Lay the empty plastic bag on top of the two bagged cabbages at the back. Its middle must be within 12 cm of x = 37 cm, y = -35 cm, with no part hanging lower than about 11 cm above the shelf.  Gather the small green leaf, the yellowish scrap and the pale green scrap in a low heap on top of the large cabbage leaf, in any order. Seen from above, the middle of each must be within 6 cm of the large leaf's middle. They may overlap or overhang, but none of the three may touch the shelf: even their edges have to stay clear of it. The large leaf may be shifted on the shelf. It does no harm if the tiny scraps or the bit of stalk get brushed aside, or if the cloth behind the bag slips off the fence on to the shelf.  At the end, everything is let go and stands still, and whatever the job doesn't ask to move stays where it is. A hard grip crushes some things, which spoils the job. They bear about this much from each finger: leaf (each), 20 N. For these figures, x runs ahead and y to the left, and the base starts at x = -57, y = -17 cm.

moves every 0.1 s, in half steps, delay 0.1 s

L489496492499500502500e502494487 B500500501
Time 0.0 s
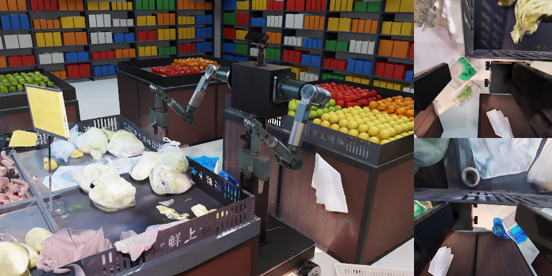C520 R426694788497600501440497580080e472679832 L553696617499600500438499578080e607679649 E500547

R503502502 L461486471494500505500e505478454
R503502502 L437474448487496508500e510454416
L426466432486492509500e515430389
L435466427490486507500e523410378
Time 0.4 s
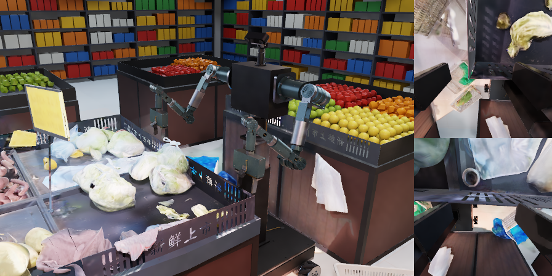C520 R426694788497600501440497580080e472679832 L540691608492599492435501576080e609670636 E500547

L456472425494478505500e531400384
L476476428496474502500e534400403
L495482436499476502500e531416428
L503488460502484501500e523448459
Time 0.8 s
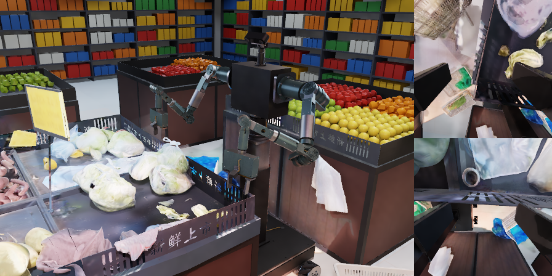C520 R426694788497600501440497580080e472679832 L534686592491599488422500562080e615653616 E500547

L505496484500494500500e508480486
hold
hold
hold
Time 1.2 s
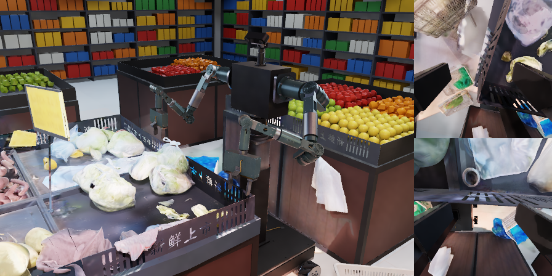C520 R426694788497600501440497580080e472679832 L534685591491599488421500561080e617648613 E500547

hold
hold
hold
B503496495
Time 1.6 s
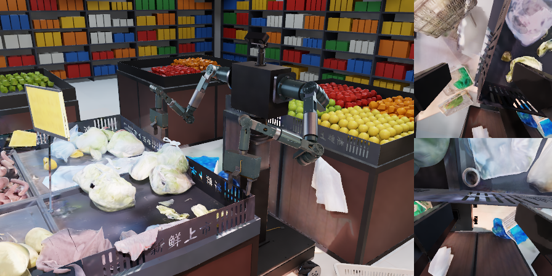C520 R426694788497600501440497580080e471679833 L534685591491599488421500561080e615648613 E500547

B506492489
B509488484
B511485482
B511485481
B511485480
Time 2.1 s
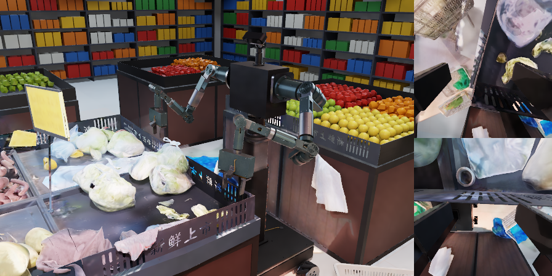C520 R423694794497600501442497581080e470679836 L525685594491599488423500563080e609648613 E500547

B511485480
B511485480
B511484480
B512484480
